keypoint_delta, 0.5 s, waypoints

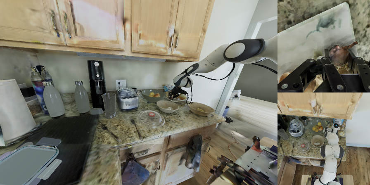R 426 363 915, -19 95 24, -98 -21 4, 37. Camera 392, 1 31 95, 100 -4 0

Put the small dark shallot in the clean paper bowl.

R507441477465492502537508499
